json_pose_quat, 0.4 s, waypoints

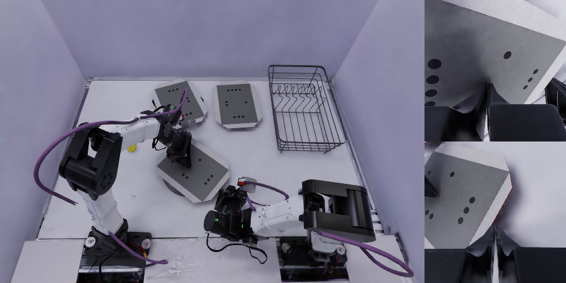R 176 -21 38, 93 10 -35, -6 -91 -42, 0. L 273 104 42, 2 -48 -88, -20 -86 47, 0. Camera -129 14 855, 52 1 -85, 3 -100 1
{"right": {"position": [0.176, -0.021, 0.038], "rotation": [0.159, -0.809, 0.146, -0.547], "gripper": 0.000}, "left": {"position": [0.273, 0.104, 0.042], "rotation": [0.247, 0.964, -0.094, 0.032], "gripper": 0.000}}

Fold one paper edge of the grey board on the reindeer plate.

{"right": {"position": [0.189, 0.000, 0.061], "rotation": [0.228, -0.774, 0.209, -0.552]}, "left": {"position": [0.264, 0.120, 0.019], "rotation": [0.202, 0.974, -0.103, 0.012]}}
